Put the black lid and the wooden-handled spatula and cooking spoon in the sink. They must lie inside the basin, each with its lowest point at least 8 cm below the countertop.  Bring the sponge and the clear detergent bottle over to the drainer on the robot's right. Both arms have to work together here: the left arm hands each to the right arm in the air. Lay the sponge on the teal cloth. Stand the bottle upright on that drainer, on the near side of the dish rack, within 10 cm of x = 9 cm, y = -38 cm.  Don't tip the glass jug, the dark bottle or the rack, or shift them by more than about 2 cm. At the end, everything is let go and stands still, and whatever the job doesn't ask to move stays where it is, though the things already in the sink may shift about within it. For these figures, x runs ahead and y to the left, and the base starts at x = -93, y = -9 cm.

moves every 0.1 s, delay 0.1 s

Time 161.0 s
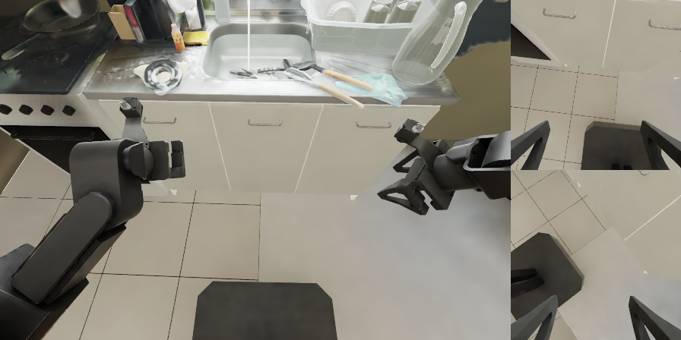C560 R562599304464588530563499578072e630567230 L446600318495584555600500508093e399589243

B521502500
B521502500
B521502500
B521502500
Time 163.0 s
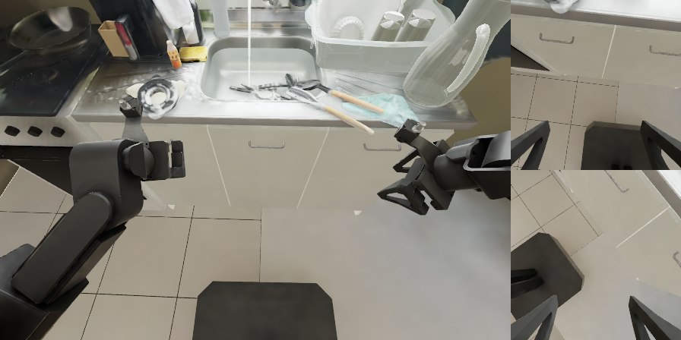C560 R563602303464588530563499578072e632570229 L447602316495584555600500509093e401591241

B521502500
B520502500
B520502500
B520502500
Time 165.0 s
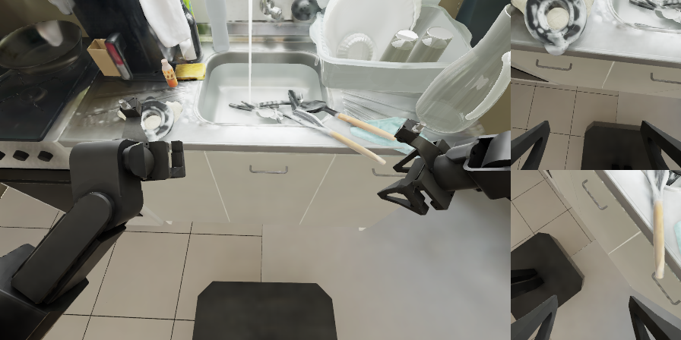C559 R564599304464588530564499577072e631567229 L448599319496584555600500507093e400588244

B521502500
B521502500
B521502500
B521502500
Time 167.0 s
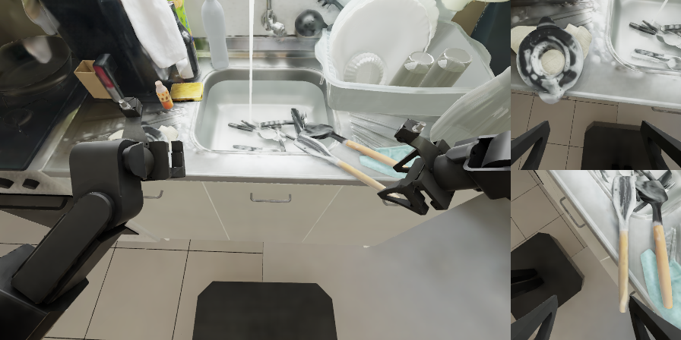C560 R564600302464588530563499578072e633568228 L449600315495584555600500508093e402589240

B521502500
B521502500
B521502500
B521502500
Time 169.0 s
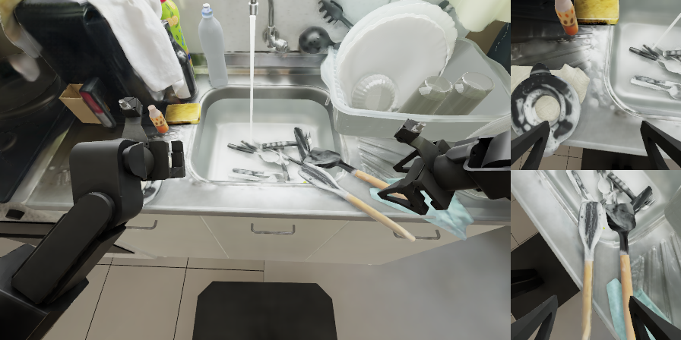C560 R563602299464588530564499577072e630570225 L447603314496584555600500507093e399592239

hold
R497508501500501500493 L494507500496502499494
R494518502499501499493 L488514501493504499494
R489529502498502499484 L475522503491504502488
R487537502497502500489e490513507 L465528503489504503492e467470499
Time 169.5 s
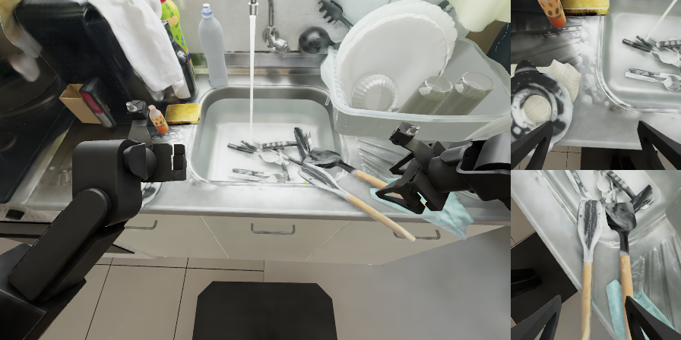C560 R561607300466589531564498577059e629572226 L447607314502587549600498499083e396589239

R489535501497502500494e492510506 L466529501488503503500e468469502
R494534500497501497493 L469527502491502505500
R494529503498502499493 L482524505495502502500
R493527501498502500495 L488524502495501500500
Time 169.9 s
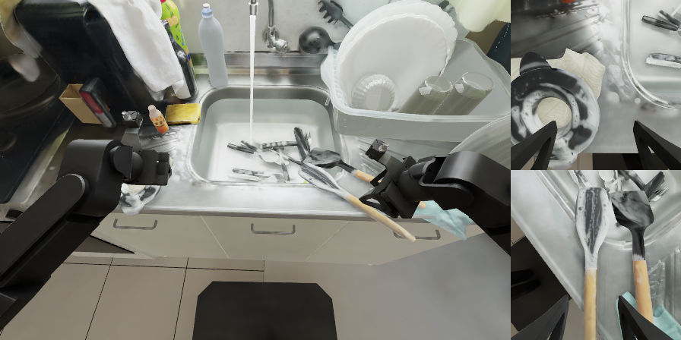C560 R557620301467590530566499575045e625577227 L438618316503593538600499494078e388582239

R496522501 L488521500495500501500e491489503
R497518500 L489518499496500501500e490487505
R498517498 L489514499497501503500
R499515497 L490507503
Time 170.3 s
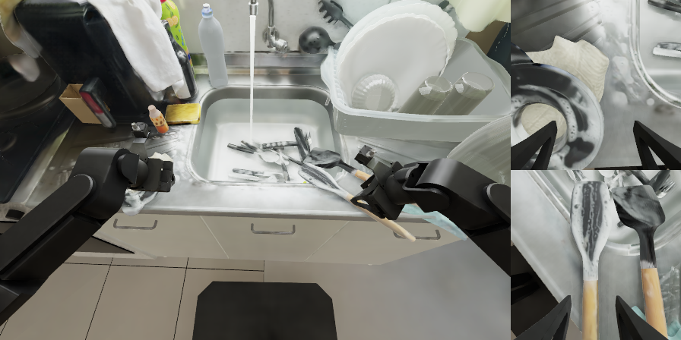C560 R556625302468590530566499575045e623580228 L436626315503594534600499493078e387580239

R499514496 L493506503
R498513497 L495506502
R499513497 L496508501
R499512497 L497509499e496495503
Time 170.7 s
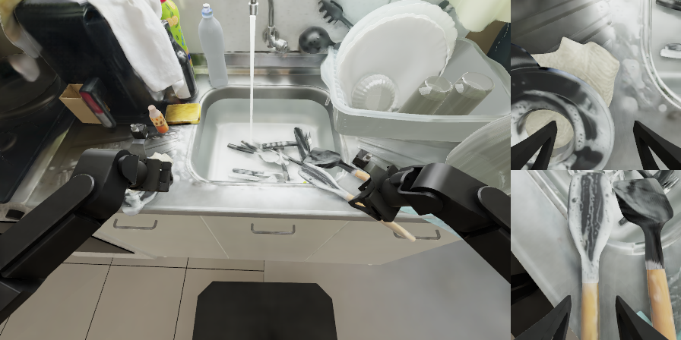C560 R556628302468590530566499575045e622581227 L435628316502594535600500494078e387580240

R499511497 L498509499e496495503
R499508497 L497504499
R498506497 L495503499
R499505497 L495503499
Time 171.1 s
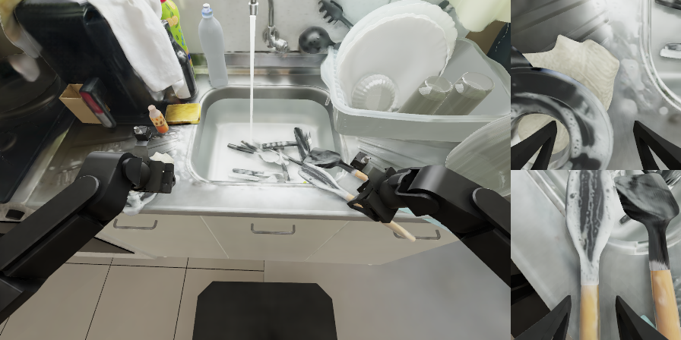C560 R556629302468590530567499575045e622581227 L436628316503594535600500493078e387580240

R499505497 L495503499
R499505497 L494503499
R499504497 L495503499
R499502499 L495502499
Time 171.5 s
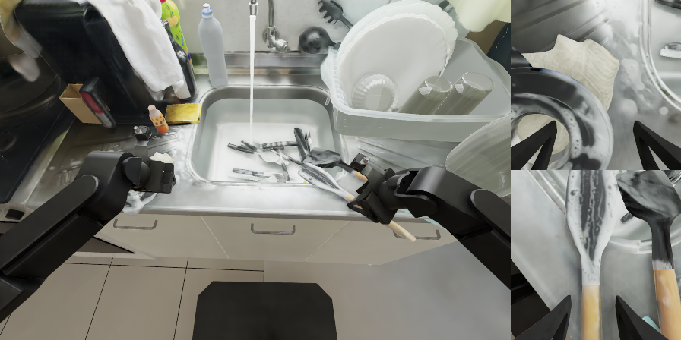C560 R556630302468590529567500575045e622581227 L436629316503594535600499493078e387579240

L495502499
L496502499
L498502499
hold
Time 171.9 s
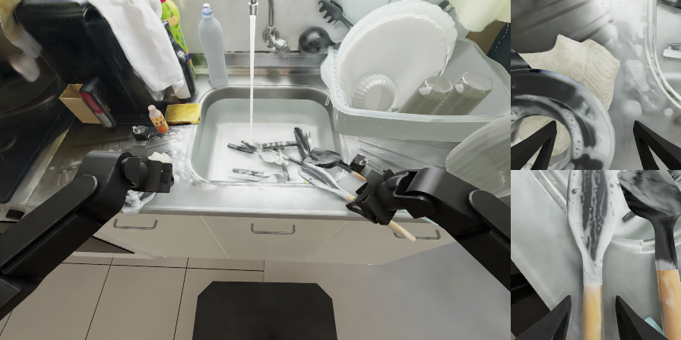C560 R556630302468590529567500575045e621581227 L435629316502594535600500493078e386579240

hold
hold
R500499500500500499460 L500500499500500500460
R500500500499500499460 L500500499500500500460
R499499500500500500470 L504500499500500499460
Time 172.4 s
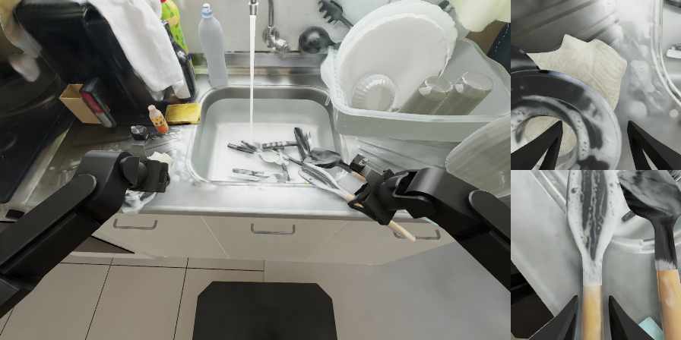C560 R556630301468590529566499575019e621582227 L433629316500594535600502495045e386579240

R500498501500500500483 L508500499500501498460
R500499501500500500483 L508500499500501498460
R500499501500500500483 L508500499500501498460
L508500499500501498460
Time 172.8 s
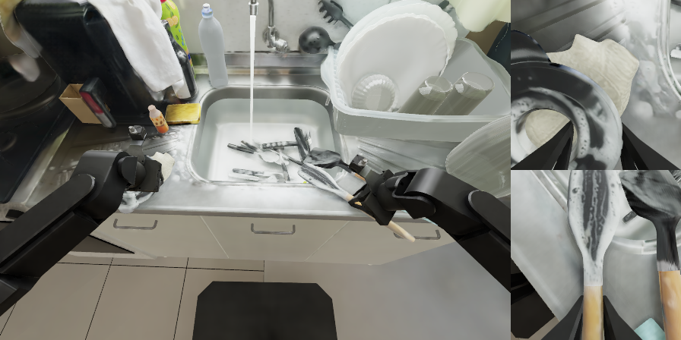C560 R556630301468590529566499575019e621582227 L433629316500594535600502495043e385578240

R501492500 L507493499
R501484500 L507485499
R500471500 L506473500
R500459503 L504462503
R501457507505499501490 L502458508506501500490
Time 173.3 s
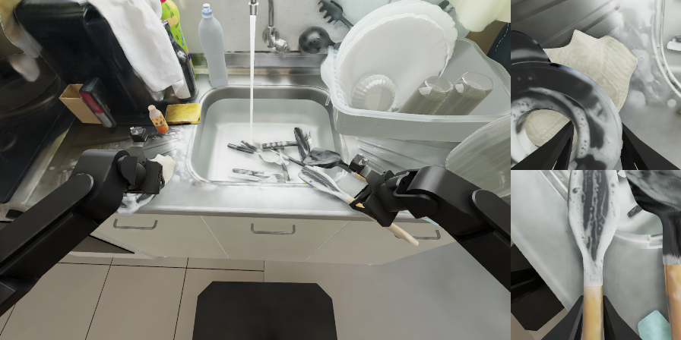C560 R555625299468592524567504574019e622581227 L435626313502596529600499495043e385577241

R503463508505500500490 L498460510507501501490e486477513
R502478504503499500490 L497474507505501501490e488481510
R501485504504499500490e507490505 L496481507504502502490
R503489504e507490504 L498488505503500501490
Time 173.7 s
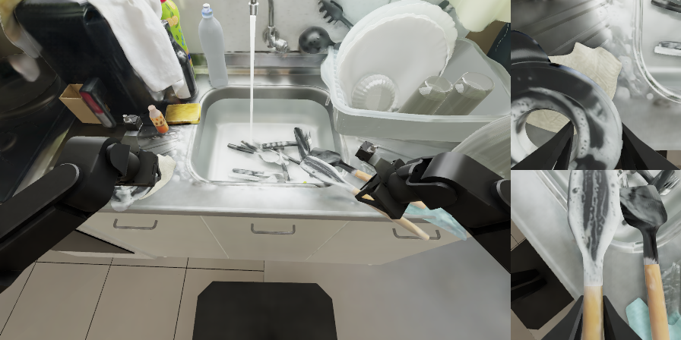C560 R556618301468591527568502573019e623579229 L435619314502595531600500494043e383573244

R502491502 L499487506504500500490
R501492502 L499487507504501500490
R501492502 L499487507504501500490
R501493502 L498490505503500501490
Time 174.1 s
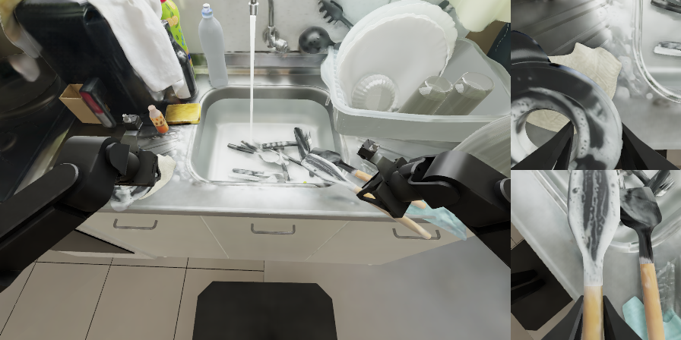C560 R556617301469591528567501574019e624578229 L436618314503595531600499494043e382573244

R501495501 L498493503
R500497501 L498496502
L498498501
L499499501
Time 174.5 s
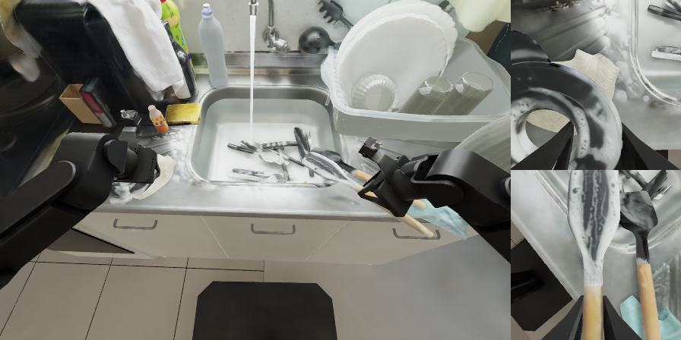C560 R556616301469591528567500574019e625577229 L435616315502594533600500494043e382572245

hold
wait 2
R498500502 L508500505
R497500503500501500490 L517500509
R496500504 L530502516
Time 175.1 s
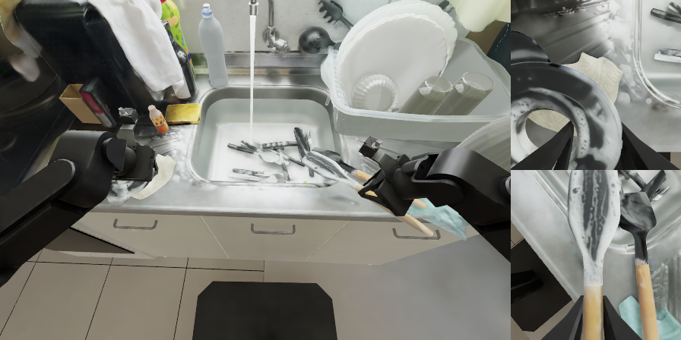C560 R556616302469590529567499574019e625577230 L436614317500594535600502495043e384573248

R494502503499502500490e499499508 L540506517e522510535
R493502503e499498509 L535507516e519504535
R494502502 L531505516
R496502502 L533508516
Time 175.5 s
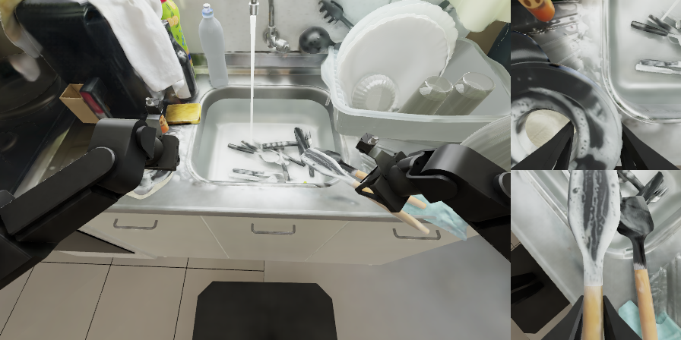C560 R555615303470591529568499573019e625577233 L449615324501594535600501494043e393576261

R496502502500502500490 L538507518
R496503503 L539506518e526499537
R493503502e499499507 L536506518e524494538
R492503503499501501490e499498509 L533504519
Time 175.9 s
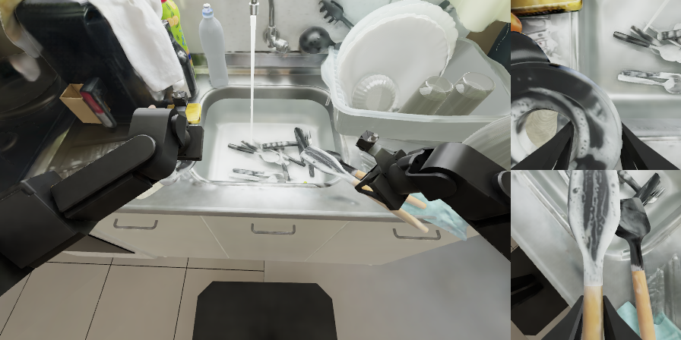C560 R554616304470591530570500571019e624577234 L461616330501594534600501494043e401577271

R494502503 L537506518
R498502503499502500490 L538507518
R497503502 L537507517e531493531
R495503502 L534512517e530492529
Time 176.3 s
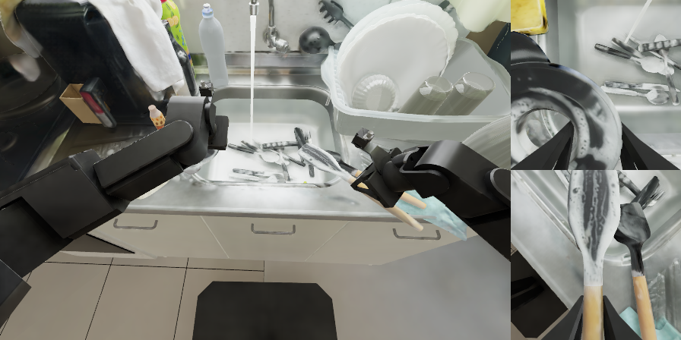C560 R553615305470590531571499571019e624576236 L475617337503594534600499495043e412577281

R493503503500501500490e498500508 L531515518498501501490
R492502504e497500509 L531521514496500500490
R494503502499501500490 L526529510495500500490
R496503503 L519535508495499500490
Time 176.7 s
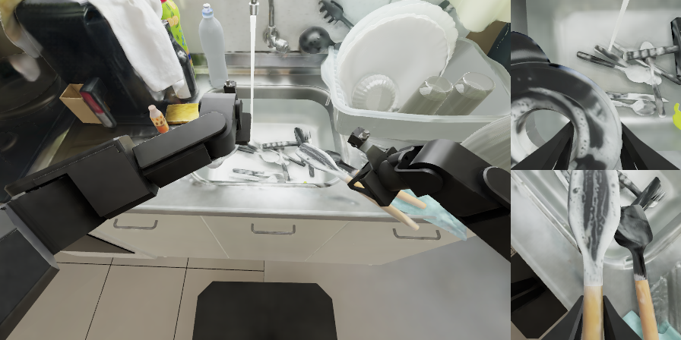C560 R551615306470590531571500570019e624576238 L486622343502594534600500492043e422576288

R494502504 L513539504494498500490e522508503
R493502505500502501490e497501508 L508545498493499500490e518510498
R494504504e497500509 L503546496493500501490
R495504502 L502549491492499500490
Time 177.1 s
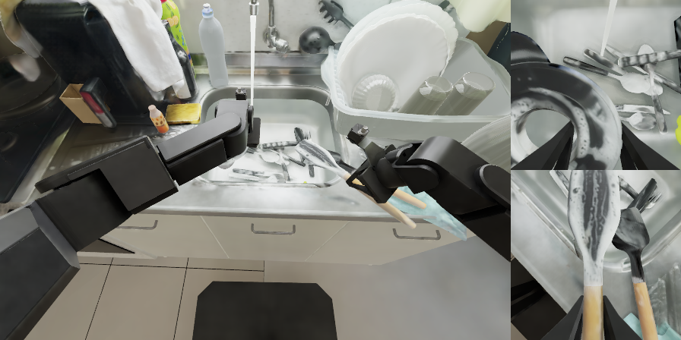C560 R550615307470590531573500569019e623576240 L488634347502595531600500492043e429579288

R497504503499502499490 L503550488492498500490
R496504505 L503548490493498500490
R494504504 L504540492494499500490
R493504505500502500490e496501509 L503536490494498500490
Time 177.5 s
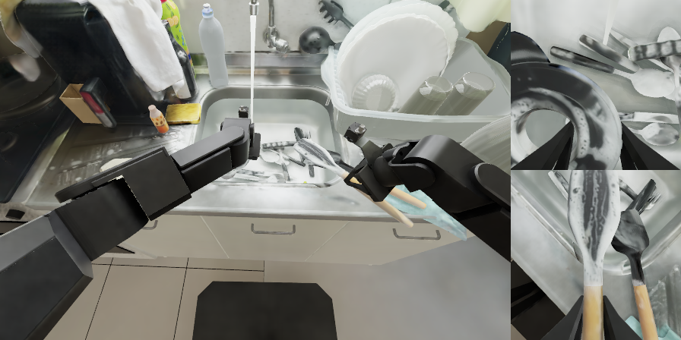C560 R549615308471590532573500568019e623576242 L488649346501597526600501492043e434583286

R494504505e497500510 L503534490496498499490
R494503505500501499490 L504528490496499499490
R496504506500502500490 L505523488495499499490
R494504506499502500490 L506514491497499499490
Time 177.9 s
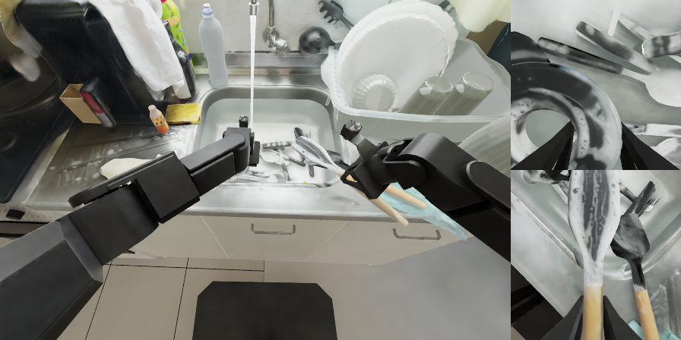C560 R548615310472590532575500566019e622576244 L487657346500597525600502493043e437585285

R492504506499503500490 L507510491497499499490
R491503507 L507508490497500499526
R492504505e495500511 L507508490497500499526
R493504505499502500490e496498512 L507508491498500499524
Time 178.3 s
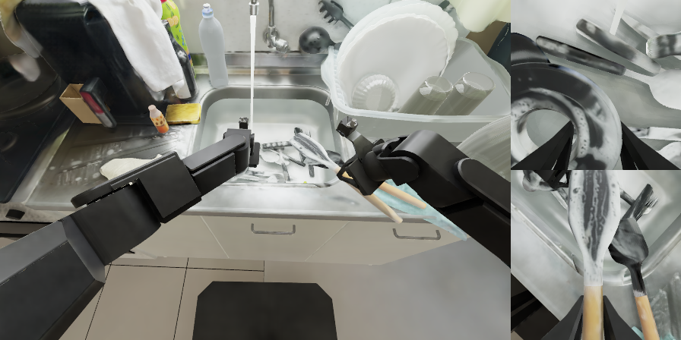C560 R546615311472590533577500564019e620577246 L488657346500597525600502493062e437585285

R495503506 L507508491498500499506
R495504505499502500490 L505497491
R494505505499503500490 L502484494
R491504504 L502468501503501499500
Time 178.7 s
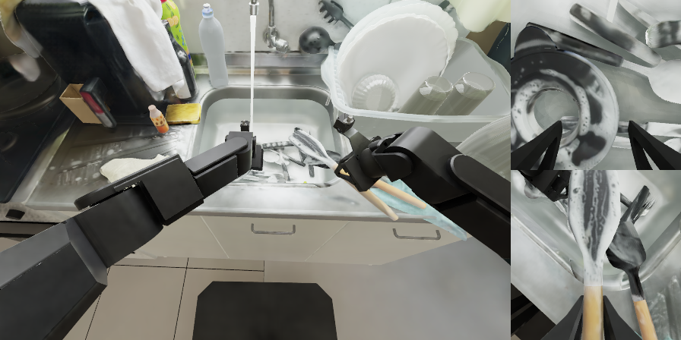C560 R545615313473590534579500562019e620577249 L490657343501598521600500494067e437585285

R491504504e495500510 L498459505505501499500e483494500
R494503505500502500490e497498510 L494457508505501500500e482492502
R496503505 L498456507505501499500
R497504503 L498452509506501500500
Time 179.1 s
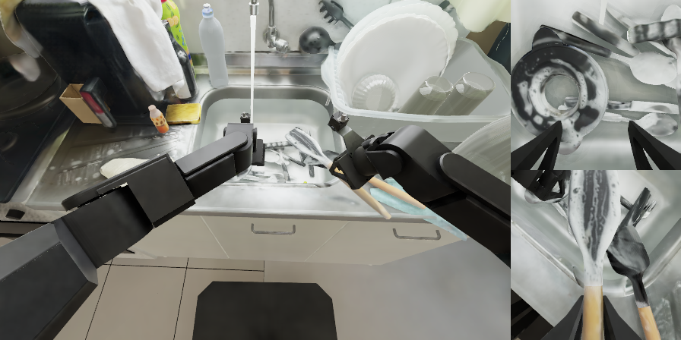C560 R543615315474590535579500561019e619577252 L490645341501598522600500494067e433584285

R496505503 L497450510507501500500
R496504503 L497465510506501500500
R492503505499502500490 L493469506504503501500
R490503507e492500513 L487466504502503501500
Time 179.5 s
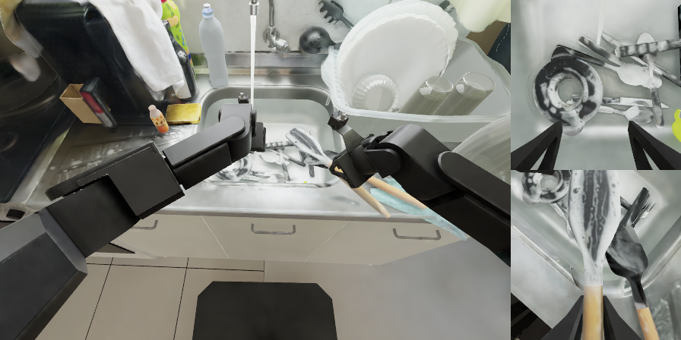C560 R542615316475590534581500559019e618576253 L490631342503597524600499493067e428578288

R487503509e491499516 L482455509504503501500
R492503506 L487466510505501501500e481473514
R485504511 L482473508503504501500e476471510
R477505517 L473477502499508502500
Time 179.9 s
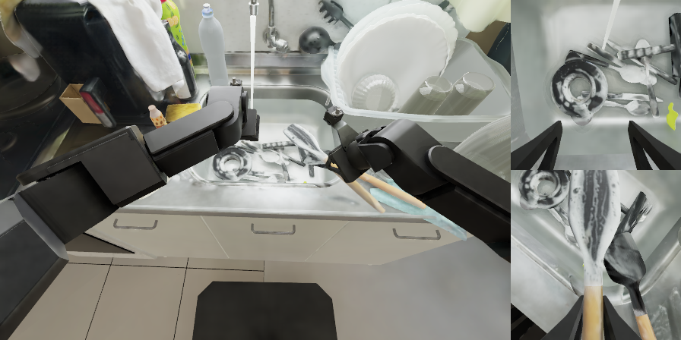C560 R540615319475590535581499559019e615576258 L487622344504597526599499489067e421572290

R471503524 L461472506500507502500
R471503525 L457476507500506502500
R471504527e472500531 L460481506499507501500e463467496
R469505528e470498532 L460484506498508501500e465466496
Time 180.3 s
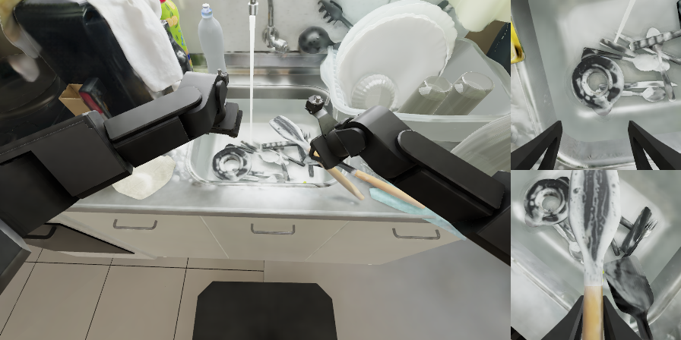C560 R530615328474590535581500559019e607578266 L474616343507598519598497479067e410564290

R480504519 L467484509501505503500
R479505518 L475491505499504502500
R475507520 L482494502497509502500
R466504527 L476491506497509504500e486471503
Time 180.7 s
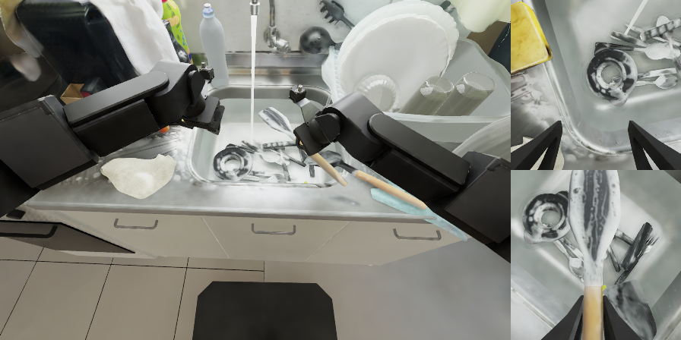C560 R522615339475590535581500559019e599576277 L466612345508599514594498465067e403554290

R475502518 L474492509499503504500e488470505
R479506518e478494519 L478493509499504506500
R476511521e474493520 L487497503496508505500
R470510527 L489498504496509505500
